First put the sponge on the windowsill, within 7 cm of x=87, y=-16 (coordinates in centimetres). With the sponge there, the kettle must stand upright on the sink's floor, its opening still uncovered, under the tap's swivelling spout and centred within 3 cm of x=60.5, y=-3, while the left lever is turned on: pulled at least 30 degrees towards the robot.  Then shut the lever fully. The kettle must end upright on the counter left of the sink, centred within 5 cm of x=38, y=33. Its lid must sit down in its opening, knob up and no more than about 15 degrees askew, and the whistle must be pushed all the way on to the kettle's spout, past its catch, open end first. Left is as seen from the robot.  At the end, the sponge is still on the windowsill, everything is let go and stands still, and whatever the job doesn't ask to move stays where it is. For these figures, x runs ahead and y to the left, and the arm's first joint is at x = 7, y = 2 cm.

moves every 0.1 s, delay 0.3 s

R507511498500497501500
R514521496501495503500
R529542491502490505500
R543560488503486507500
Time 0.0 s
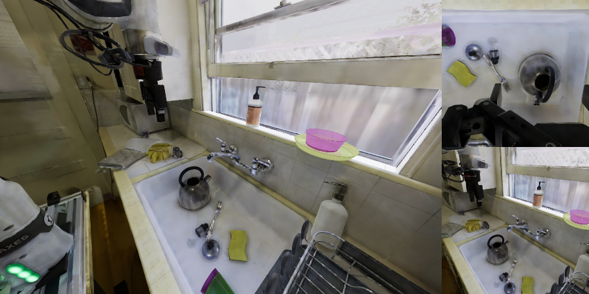C528 R450536361496600500435498576088e365451282

R551572485504484508500
R555578485505483508500
R555580486505482507500
R555578487506483506500
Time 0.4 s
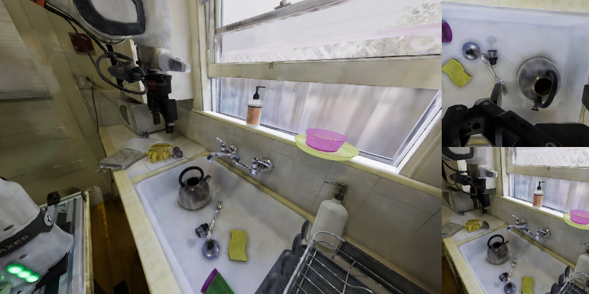C528 R458549357490599501427492568088e373449288

R556576488507483504500
R559574488508483503500
R560575487508484501500
R561576485509484500500
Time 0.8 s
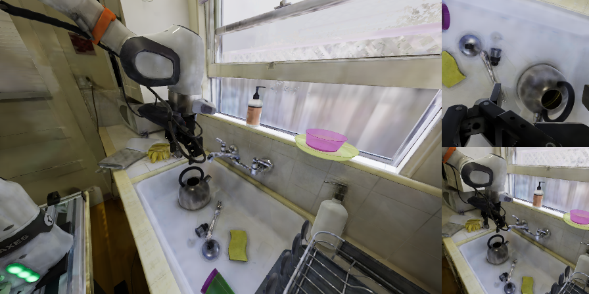C528 R472573351483598504418483554088e392448300

R561577484509485498500
R561578482509486496500
R561578480510487492500
R559578480511488489500
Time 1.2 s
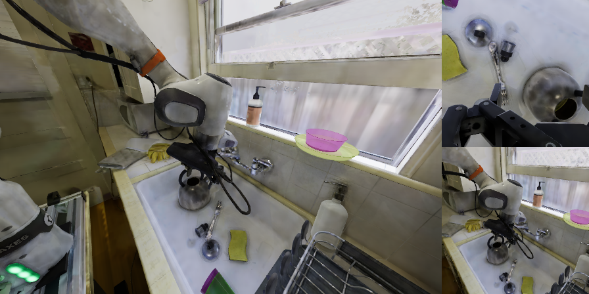C528 R487595346480597510411477539088e412455313

R557578480512489486500
R555577480513491484500
R554577482513492483500
R553578483513492483500
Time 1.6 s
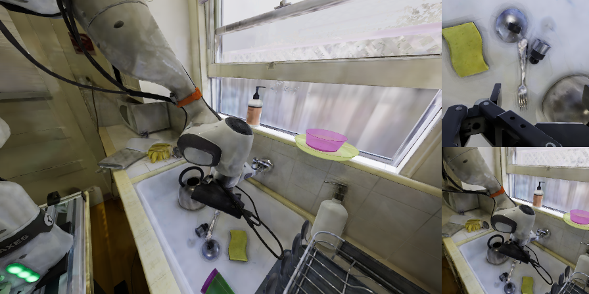C528 R502618338486597518405482526088e432468318

R547574490510494486500
R542569497508495488500
R532547503505497491500
R523526507503499493500
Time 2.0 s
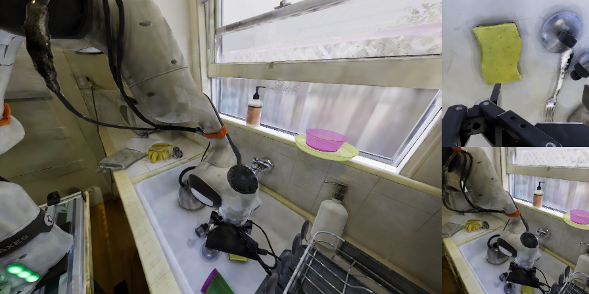C528 R514643331499595530402493516088e449485312

R516510508502499495500
R500500500500500500500
R500500500
R500499498
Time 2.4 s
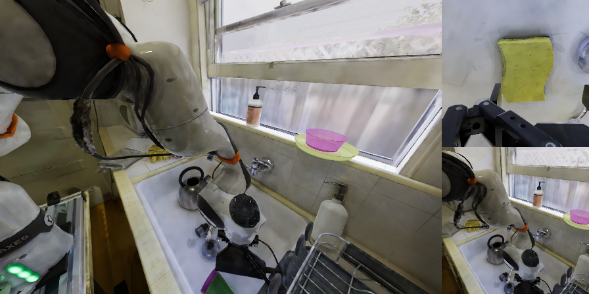C528 R519651331503595531401498515088e455494308

R501498498
R501498498
R510507501501504499500
R519517503502507497500
R520532509502507497500
R519545513501506497500
R517552515501504498500
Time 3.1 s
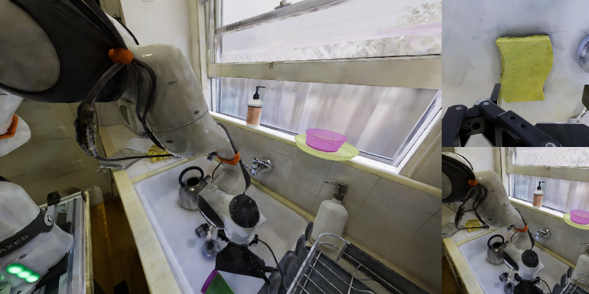C528 R520652331503595532401498516088e456497308

R515553517500503498500
R515538512500503498500
R514522507500502497500
R513507504500502497500
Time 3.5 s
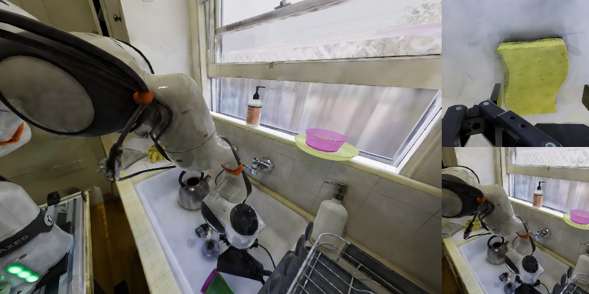C528 R521666336504594533402498519088e460507308

R512497502500502497500
R510496501499502498460
R508497500499502498460
R506497500499501498460
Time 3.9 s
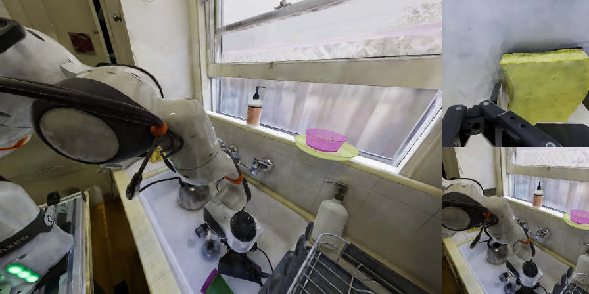C528 R523670337505594533402498519086e462513309

R503497500499501499460
R501498500499501499460
R501498500499501499460
R501498500499501499460
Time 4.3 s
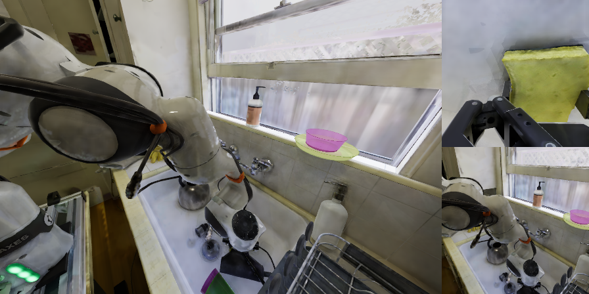C528 R525669337506594533402499520069e462513309

R501498500
R501480500
R501463500
R500440501500502500490
R497421501
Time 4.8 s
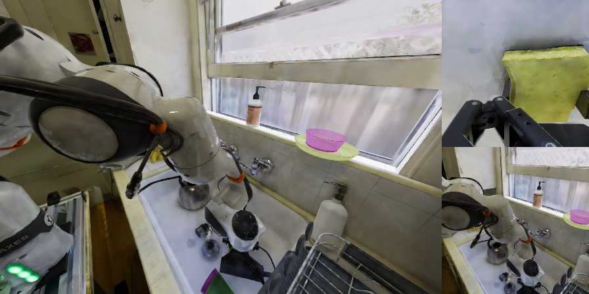C528 R525669337507594533402500520069e461510309

R493407501500505503490
R487399500501508505490
R483395499502512508490
R479394499502514509490
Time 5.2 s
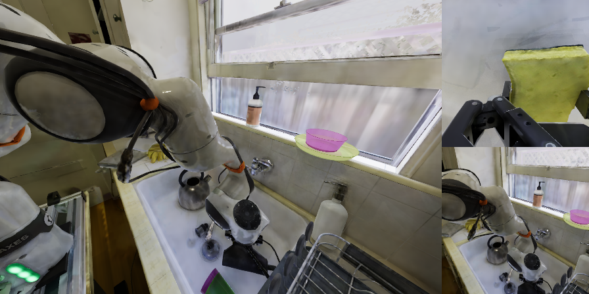C528 R529654338510594533403502523069e457500310

R479394499502516510490
R479395501502518510490
R482397505503519509490
R486398509503519507490
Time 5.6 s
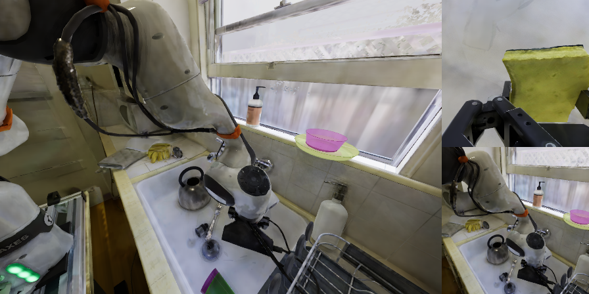C528 R530626339510594534407497536069e446481311

R492402515503518505490
R497405519503518504490
R505410525504517502490
R511414529503516501490
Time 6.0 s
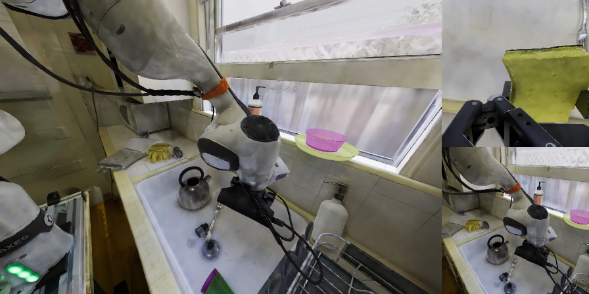C528 R531597343513593535416492553069e431465312

R519422536502516500490
R526427542501516500490
R533438551500516501490
R538447557498516501490
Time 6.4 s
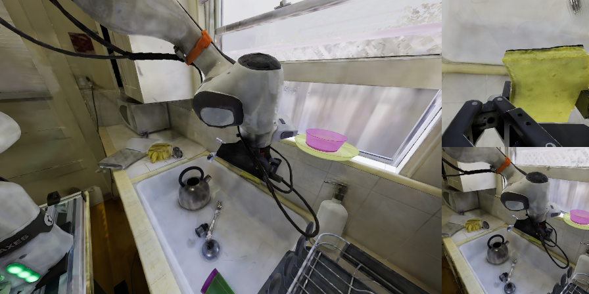C528 R537568354522591535427491568069e420458312

R543460563496516501490
R549472567494517502490
R551488565493516502490
R553499562492516501490
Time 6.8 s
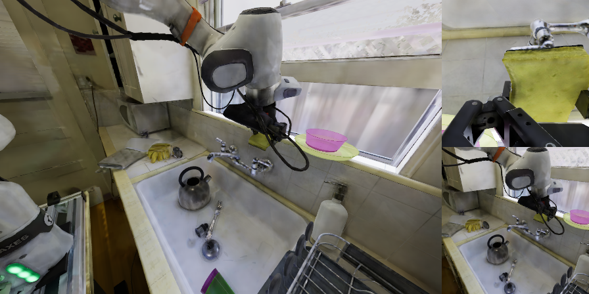C528 R545550373528591532439492579069e421459317

R547513548493513501490
R541522537493511501490
R531527520494508501490
R523528509495505500490
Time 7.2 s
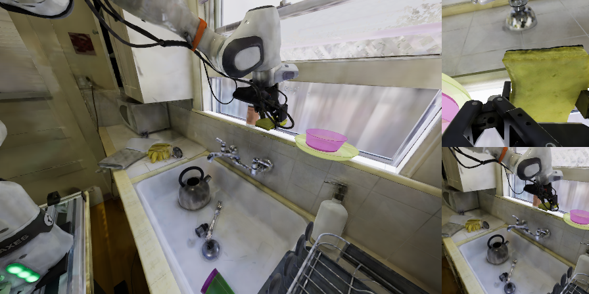C528 R555548391531592525449494586069e427467326

R516518500496504500490
R511507496497503500490
R508498495497502499490
R506495495497502499490
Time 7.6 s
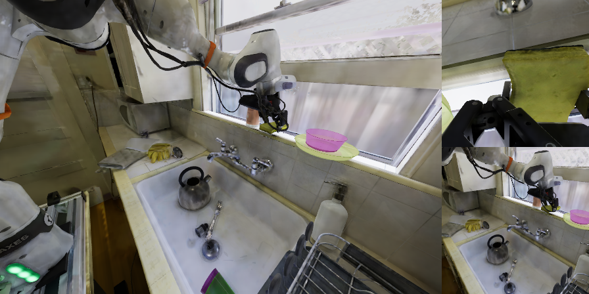C528 R561557398532593521454496589069e434476333

R505496495
R504497495
R503499496
R501500497
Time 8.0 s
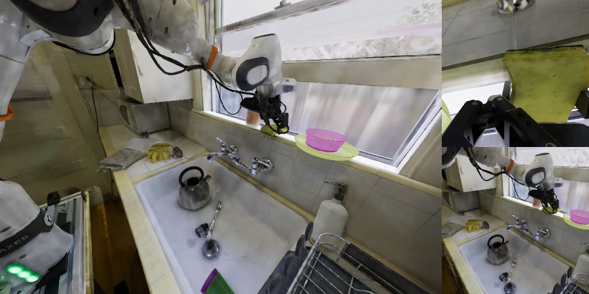C528 R562557398533592520454497589069e435477334

R500501498
hold
hold
hold
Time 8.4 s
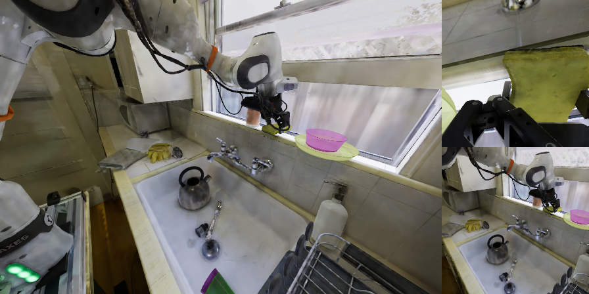C528 R563557397533593517456499590069e435478334

hold
hold
R499500500501499500519
R499500500501499500519
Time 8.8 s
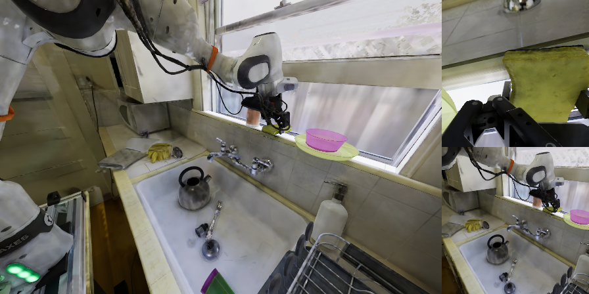C528 R563557397533593517456499590069e435478334

R499500500501499500519
R499500500501499500512
hold
hold
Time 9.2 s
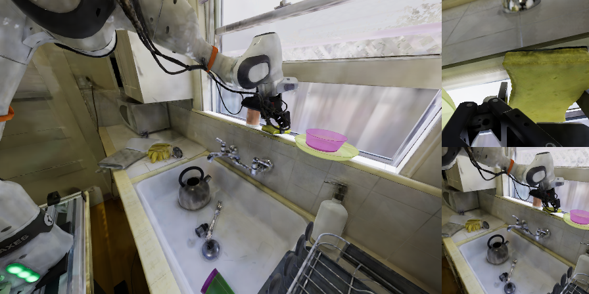C528 R563557397533593517456499590087e435478334

R496487494
R492473488500498500500
R483473471499496500500
R474478455497493500500
R467497441496491501493
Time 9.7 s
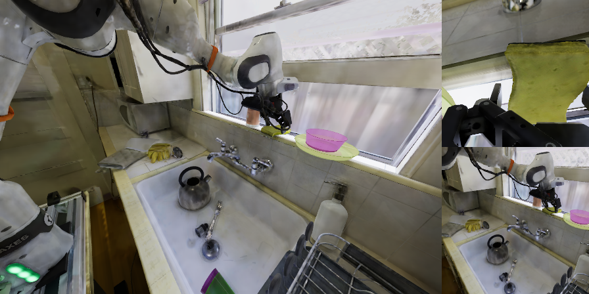C528 R563555396533593517456499590088e434476333

R463513434495490500493
R462528433495489499492
R461537436495488498500
R458544441495487498493
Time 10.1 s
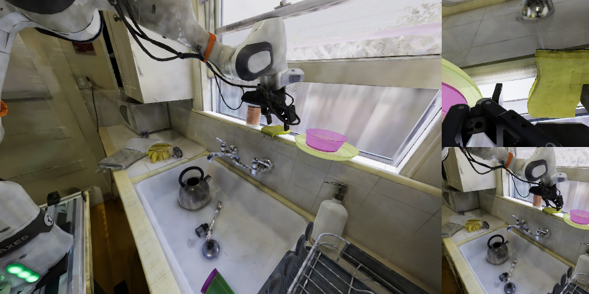C528 R560551383532593516450502587081e431470328

R456547445495486497495
R452552453494485497491
R448556459494484497494
R445561472493482497490
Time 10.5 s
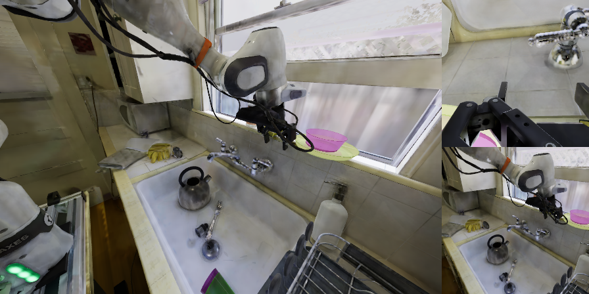C528 R552565363531594513441508580072e427464321

R443563481493482497493
R444565491494482497490
R446567496495482498494
R451570501497482498491
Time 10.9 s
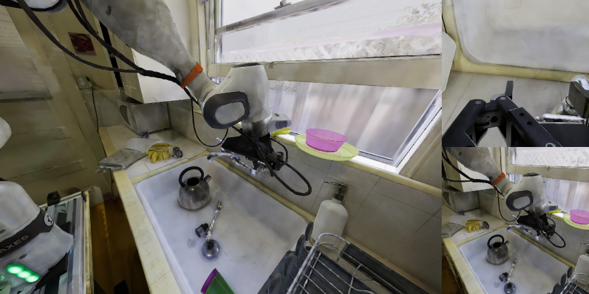C528 R539585352529595510429514569060e426463319

R454572503499483499495
R457573506501484500492
R458573509503484501495
R458572512505484502490
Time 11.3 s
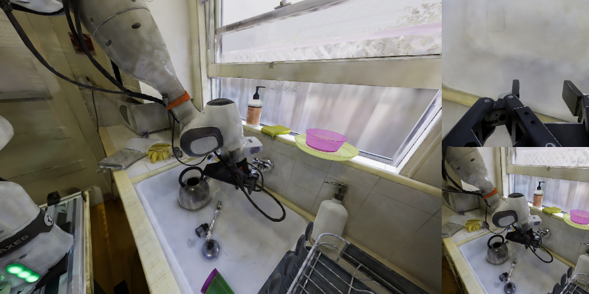C528 R522607352527596511418517555048e430466319

R457571514507484502495
R456570517510485504491
R454569520513485505495
R467563522512488504495
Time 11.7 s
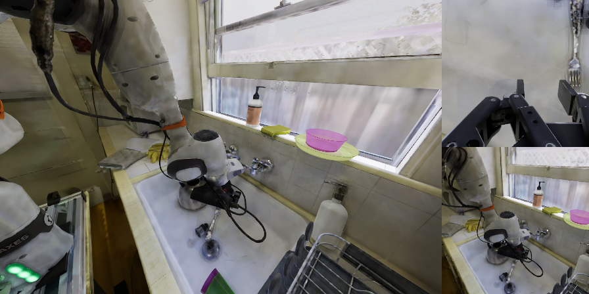C528 R507629354519597517410511541038e442476315

R481558522510492502500
R497539519507496499500
R505521517505498498500
R508507513504498497500
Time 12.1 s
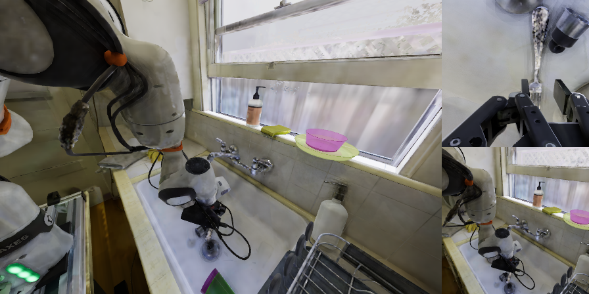C528 R492651358508596528404499530033e454491307

R509499509503499497500
R508496506502499497500
R506497504502499497500
R504498503501499498500
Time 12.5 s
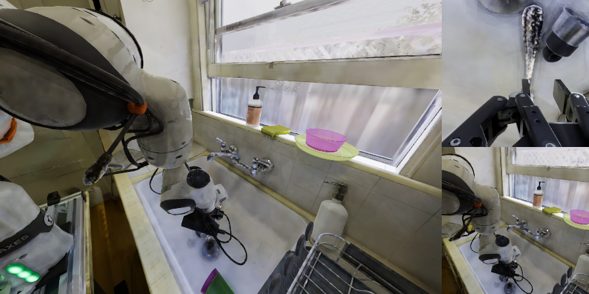C528 R492655361507595531404498529033e458498305

R501499502
R500501501
hold
hold
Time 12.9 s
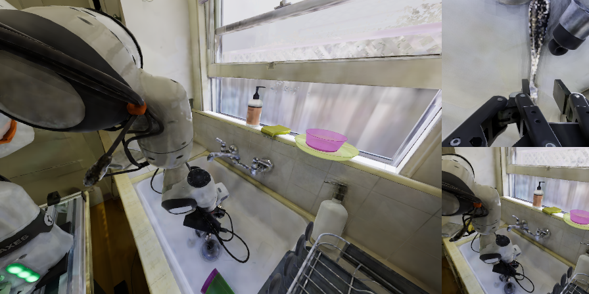C528 R494654362509594532404500528033e458498305

hold
hold
hold
hold
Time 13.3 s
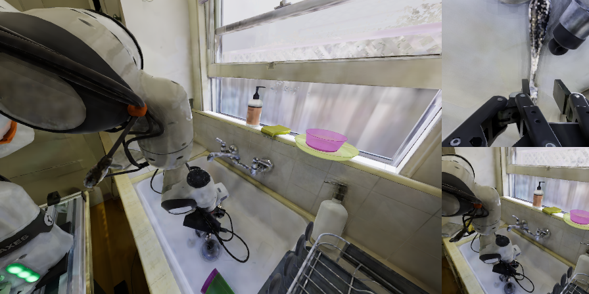C528 R494654362509594532404500528033e458499305

R502512504
R504525508501500500500
R504534511
R505540512
R505540512
R506538511
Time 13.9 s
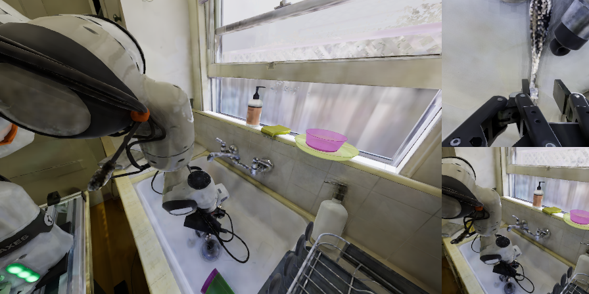C528 R494659364508594533404499528033e459504305

R506527506
R506517503
R505507499
R504500496
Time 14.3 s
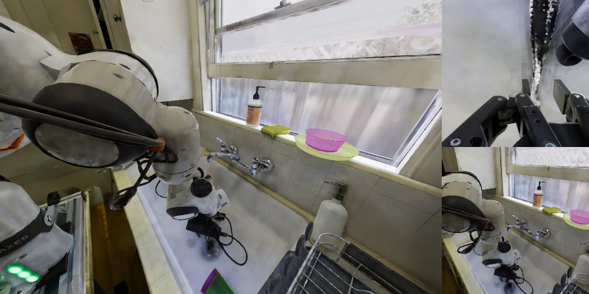C528 R494668367508594534404498528033e462511307

R503500496498499499468
R501500496498499499468
R501500495498499499472
R501501495498499499481
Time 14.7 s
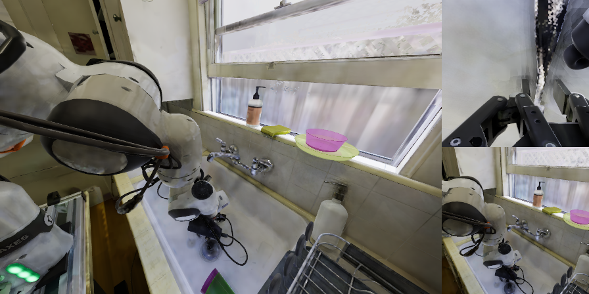C528 R496669368509593535404499528029e462514307

R500501495498499499490
R500501495498500499492
R500501496498500500492
R499501496498500500492
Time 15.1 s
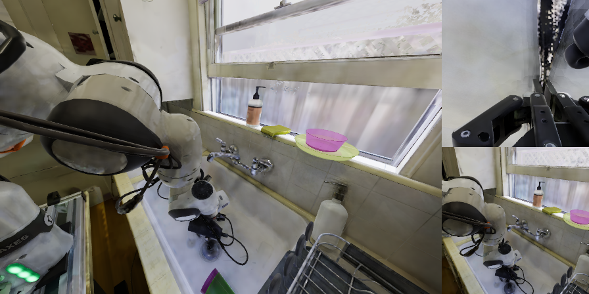C528 R496669368509593535404499528008e462514308

R505499500
R511496505
R518492506
R522489506
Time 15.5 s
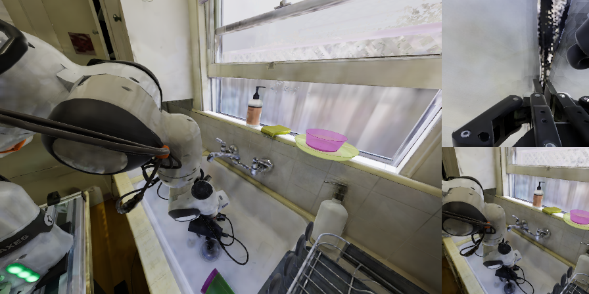C528 R497669368510593534404500527008e462514308

R524488500498501503492
R525488494498501503492
R524491489498501504492
R522494486499501504492
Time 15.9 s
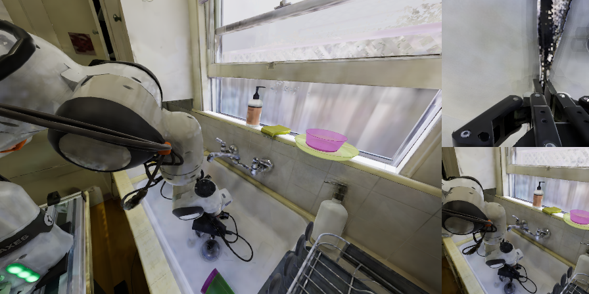C528 R502668369512593534404503527008e462514309

R516501488499501504492
R510507490500500504492
R504507495500500503492
R500507500500500503492
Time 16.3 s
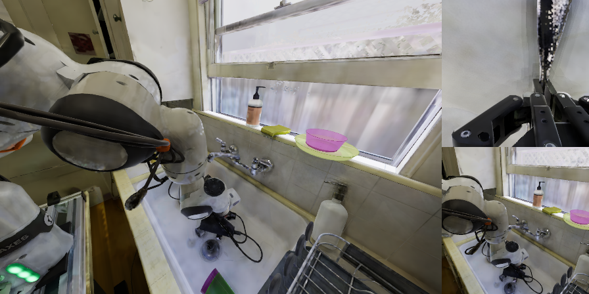C528 R510666366512594533404503528008e462514308

R498505502500499503492
R499503502
R499502502
R499501502
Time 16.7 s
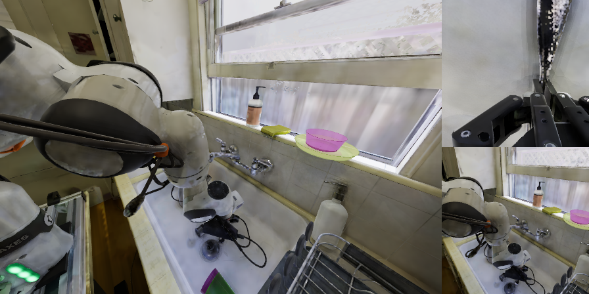C528 R511668364512594533404502528008e462515306

R499501502
hold
hold
R499500502
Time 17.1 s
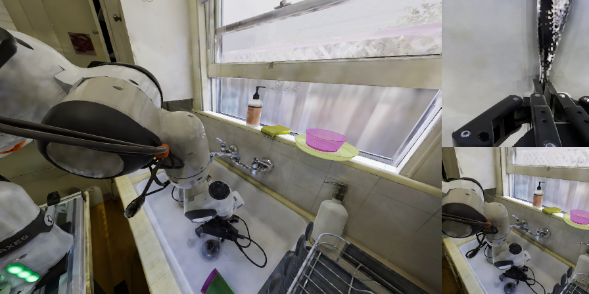C528 R511668365510594532404501528008e462515306

R498500501
hold
hold
hold
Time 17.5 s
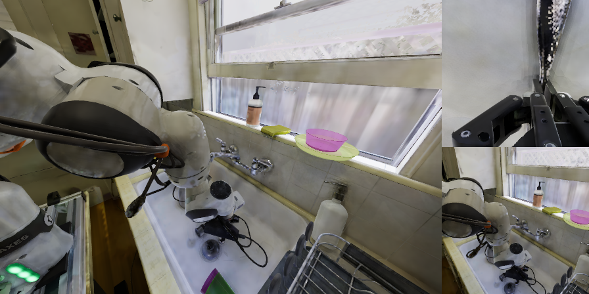C528 R511668365509594532404500527008e462515306

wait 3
R500500500500501500517
R500500499500501500517
R500500500500501500516
R500499500500501500507
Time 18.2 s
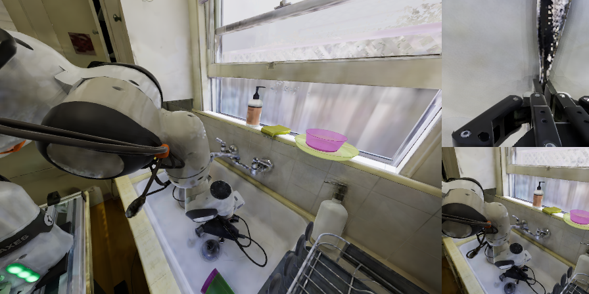C528 R511668365509594532404500527008e462515306

hold
R501498500
R501498500
R501498500
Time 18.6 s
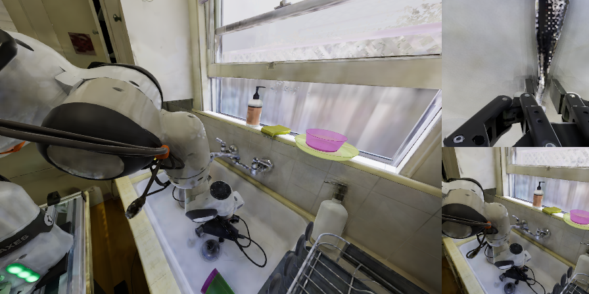C528 R511668365509594533404500528025e462514306

R501498500
R501498500
R501498500
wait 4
R499485497
R497472495500501500500
R487458489498505504507
R477448484496509508507
R459451476492516514516
R443456471488522519512
R430461466485525522521
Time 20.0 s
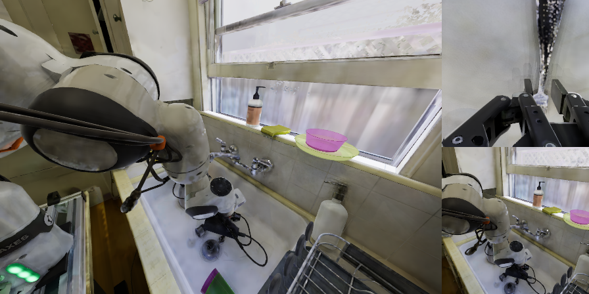C528 R511659363509594532406497535034e459505307

R424462463482526523513
R435481470485520519515
R448498478488514514506
R467506485492508508500
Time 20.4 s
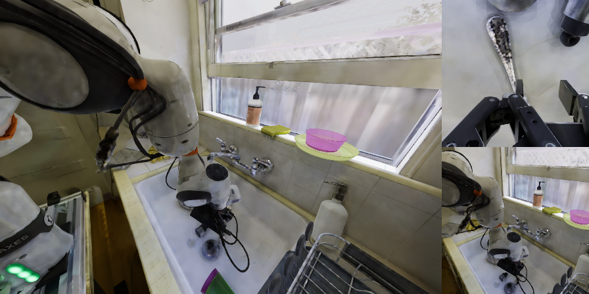C528 R496651357497598521418485556054e454492311

R481508489495504505500
R491506492497501503500
R497503494498500502500
R498503495
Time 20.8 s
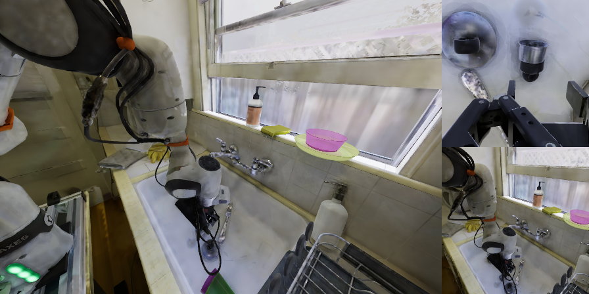C528 R484649353489598514427483567060e449485317

R497503496
R498502498
R499502500
hold
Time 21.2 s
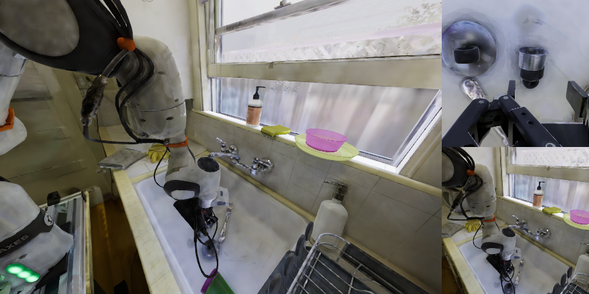C528 R483650351488598513428483567060e449485317

hold
R502500501
R502500500
hold
